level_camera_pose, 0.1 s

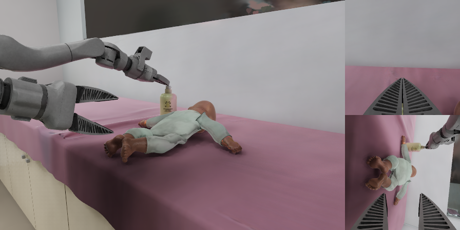R -160 127 635, 61 30 73, 12 -95 28, 76. L -25 91 1187, 63 36 68, 73 0 -68, 0. Camera 275, 0 20 98, 100 0 0
R460532409561530573512405528076 L494523547563536568573500432000

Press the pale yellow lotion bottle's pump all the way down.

R460532409561529573512405528078 L493524547563537568573500432000
